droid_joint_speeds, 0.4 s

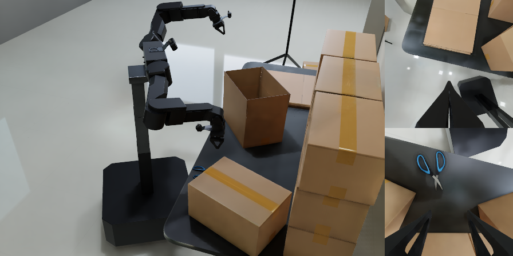R joints -99 100 112 -115 83 31 -70, 362 -485 175, 7 9 -99, 30 95 11, 70. L joints 127 -67 -116 92 103 8 -68, 600 398 405, 48 -12 -87, -25 -97 0, 0. Torso joints 78. Base. Camera -31 -1955 1297, 15 81 -56, 98 -18 0

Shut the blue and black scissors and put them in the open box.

[0.18, -0.11, 0.19, 0.19, 0.09, -0.19, 0.11, 0.30, 0.00, 0.00, 0.00, 0.00, 0.00, 0.00, 0.00, 1.00, 0.000, 0.000, 0.000, 0.000]
